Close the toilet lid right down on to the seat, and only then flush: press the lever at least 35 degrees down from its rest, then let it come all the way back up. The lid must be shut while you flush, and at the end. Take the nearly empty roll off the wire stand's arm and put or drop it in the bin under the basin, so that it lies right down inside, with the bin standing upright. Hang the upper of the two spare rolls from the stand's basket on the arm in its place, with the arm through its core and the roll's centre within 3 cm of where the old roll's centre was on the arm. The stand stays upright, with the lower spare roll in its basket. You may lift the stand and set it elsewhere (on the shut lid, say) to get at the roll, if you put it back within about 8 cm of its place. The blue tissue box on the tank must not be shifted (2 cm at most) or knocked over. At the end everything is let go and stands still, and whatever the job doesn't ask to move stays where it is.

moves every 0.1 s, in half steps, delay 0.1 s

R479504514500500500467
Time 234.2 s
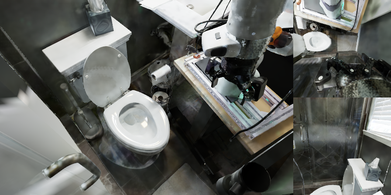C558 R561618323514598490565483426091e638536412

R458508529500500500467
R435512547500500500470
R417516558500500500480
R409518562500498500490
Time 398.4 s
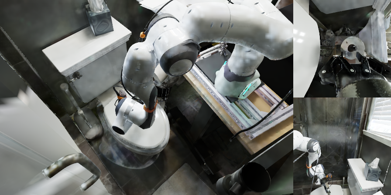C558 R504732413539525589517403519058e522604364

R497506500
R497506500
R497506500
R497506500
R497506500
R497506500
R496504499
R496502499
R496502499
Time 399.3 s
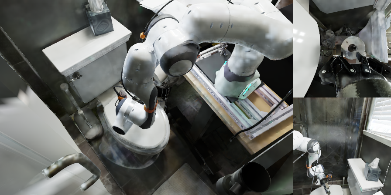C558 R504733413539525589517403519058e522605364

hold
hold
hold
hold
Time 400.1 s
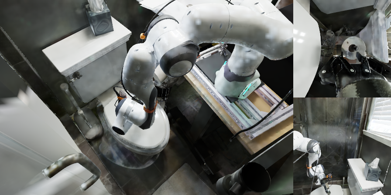C558 R504734413539525589518403519058e522605364

R500496500
R500496500
R500496500
R500496500
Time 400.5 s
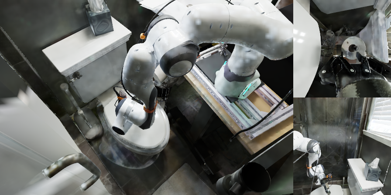C558 R504734413539525589518403519058e522605364

R500496500
R500496500
R500496500
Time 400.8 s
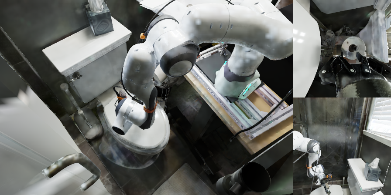C558 R504733413539525589518403519058e522605364

done
